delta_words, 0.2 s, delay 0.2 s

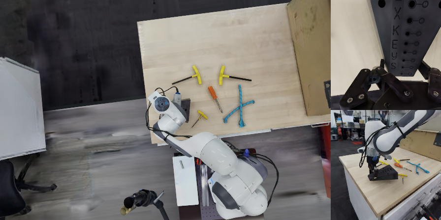R -17 1224 97, 0 100 3, -10 3 -99, 72. Camera 1271, 0 100 7, 100 0 0

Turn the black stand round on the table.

R left 5 down 1 away 26 tipnear 1 cw 23 close 41
